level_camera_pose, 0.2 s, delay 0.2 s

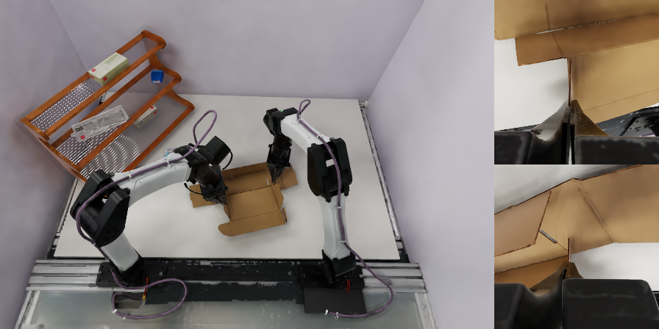R 139 930 512, -3 98 -19, 97 -2 -23, 1. L -37 883 402, 30 95 12, 92 -32 24, 2. Camera 969, 4 85 52, 100 -5 0
R535733378497598481597498477001 L491721350530595512592468524002

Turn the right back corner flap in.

R531731378504598481599499516000 L491721350530595512592468524000
